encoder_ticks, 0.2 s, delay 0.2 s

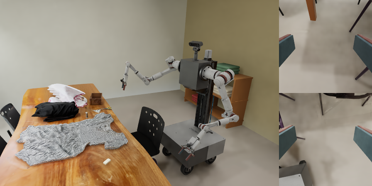R joints 147 -62 -81 -75 13 123 -7, 633 -584 125, 22 -5 -97, -23 -97 0, 78. L joints -66 -79 96 -110 5 36 -18, 554 477 -165, 76 1 -65, 2 -100 1, 78. Torso joints 465. Base. Camera 1448 1414 858, -44 -83 -34, -89 46 0
3724,1347,1123,1193,2190,3450,1972,78,1298,1148,3139,794,2109,2461,1848,78,465,0,0,2048

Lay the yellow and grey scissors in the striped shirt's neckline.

3724,1347,1123,1193,2190,3450,1972,78,1298,1148,3139,794,2109,2461,1848,78,465,20,5,2058
